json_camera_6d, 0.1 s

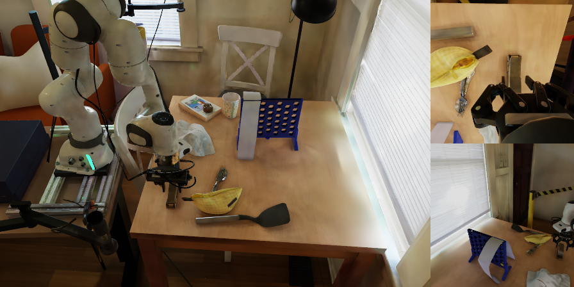R -166 178 1276, 0 76 65, -100 -2 3, 60. Camera 1009, 0 -76 -65
{"arm": {"position": [-0.166, 0.178, 1.276], "rotation": [-0.039, 0.652, -0.757, -0.999, -0.024, 0.031], "gripper": 0.060}}

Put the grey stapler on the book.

{"arm": {"position": [-0.166, 0.187, 1.288], "rotation": [-0.035, 0.656, -0.754, -0.999, -0.023, 0.027], "gripper": 0.060}}
